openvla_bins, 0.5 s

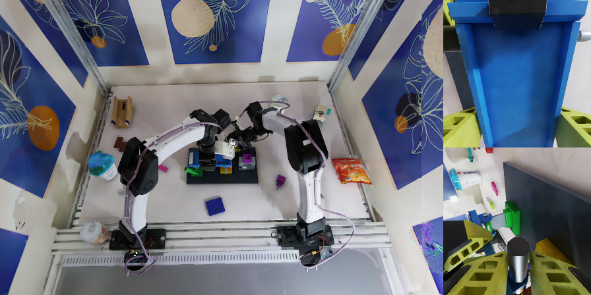R 20 3 1007, -82 49 31, 53 43 73, 17. L -48 48 967, 3 52 85, 0 85 -52, 60. Camera 949, -2 -51 -86

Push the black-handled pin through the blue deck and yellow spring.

128 137 124 119 128 126 0 128 128 128 128 128 128 53
